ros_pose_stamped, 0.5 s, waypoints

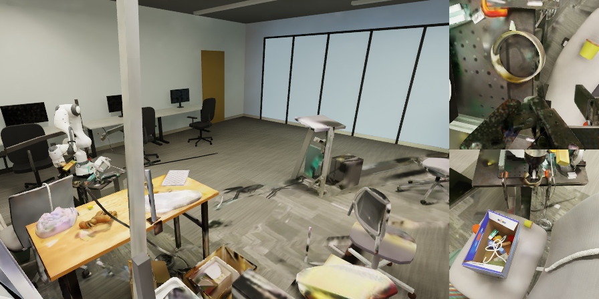R 259 41 -31, -22 -5 -97, 97 4 -23, 39. Camera 2013 1873 1003, -93 -17 -34, -18 98 0
pose: {position: {x: 0.2593, y: 0.0413, z: -0.0313}, orientation: {x: -0.686, y: -0.719, z: 0.098, w: 0.063}}
gripper: {position: 0.0394}

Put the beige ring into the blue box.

pose: {position: {x: 0.2333, y: 0.0562, z: -0.0693}, orientation: {x: -0.718, y: -0.683, z: 0.122, w: 0.061}}
gripper: {position: 0.0402}
